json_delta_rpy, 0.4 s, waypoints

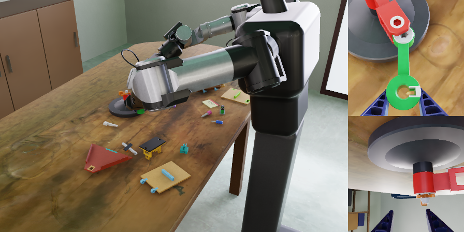R 570 -50 104, 44 64 -63, -82 57 1, 35. L 466 89 68, 47 -53 -71, -75 -66 0, 32. Camera -241 1130 788, 40 -76 -51, -88 -47 0

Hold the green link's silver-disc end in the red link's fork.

{"right": {"position": {"x": 0.0, "y": 0.0, "z": -0.2}, "rotation": {"roll": 0.0, "pitch": 0.0, "yaw": -0.1}, "grip": 0.35}, "left": {"position": {"x": 10.3, "y": -4.1, "z": 0.0}, "rotation": {"roll": 0.0, "pitch": -0.2, "yaw": 0.0}, "grip": 0.00}}
